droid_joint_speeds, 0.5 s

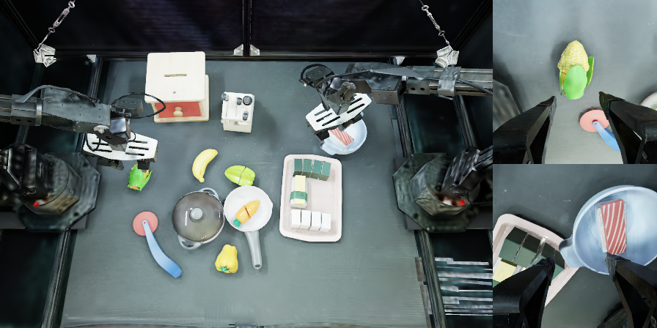R joints -27 -5 34 0 61 35, 128 -206 92, 0 0 -100, 48 -88 0, 52. L joints 11 -22 51 1 59 -74, 39 270 86, 1 0 -100, -11 -99 0, 46. Camera -303 7 900, 40 -1 -92, 0 -100 1

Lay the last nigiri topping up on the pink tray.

[-0.22, -0.07, 0.08, 0.00, -0.01, -0.51, 0.12, 0.00, 0.00, 0.00, 0.00, 0.00, 0.00, 0.22]
